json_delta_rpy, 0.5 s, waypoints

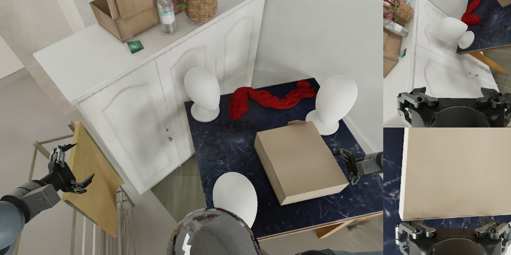R 380 -622 63, 39 18 -90, 91 4 41, 103. L 408 309 472, 75 -32 -57, -65 -23 -73, 103. Camera -8 8 1117, 58 -4 -82, -17 -98 -8

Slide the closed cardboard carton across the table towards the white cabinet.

{"right": {"position": {"x": -13.2, "y": 33.2, "z": 0.8}, "rotation": {"roll": 4.1, "pitch": -0.2, "yaw": -3.8}}, "left": {"position": {"x": 0.0, "y": -0.1, "z": 0.1}, "rotation": {"roll": 0.0, "pitch": 0.0, "yaw": -0.1}}}
